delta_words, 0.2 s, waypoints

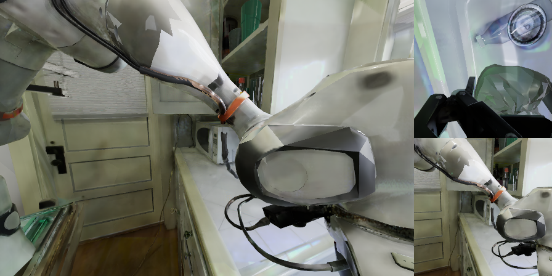R 220 298 104, 20 98 -8, 96 -18 19, 76. Camera 353, 0 19 98, 100 -1 0

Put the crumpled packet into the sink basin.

R right 40 down 70 near 60 tipleft 1 close 40
